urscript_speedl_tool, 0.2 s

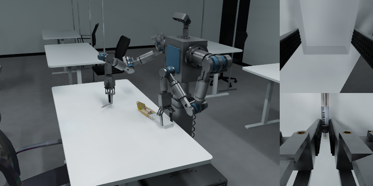R -232 810 2016, 2 100 -2, -85 3 53, 11. L 185 841 1689, 9 99 -14, 86 -1 52, 73. Camera 861, 0 34 94, 100 0 0

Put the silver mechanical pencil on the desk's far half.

speedl(in_tool([-0.160, 0.479, 0.053, -0.09, -0.03, 1.42]), a=5) # right
rq_move(255) # right
speedl(in_tool([0.000, 0.000, 0.000, 0.00, 0.00, 0.00]), a=5) # left
rq_move(78) # left
